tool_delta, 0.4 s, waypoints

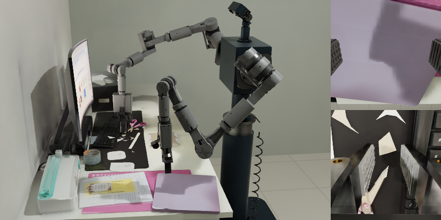R -223 813 1927, -1 100 0, -100 -1 5, 28. L 5 728 1348, 4 100 1, -12 0 99, 81. Camera 851, 0 34 94, 100 0 0

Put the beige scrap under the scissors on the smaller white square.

R502499521500500500501
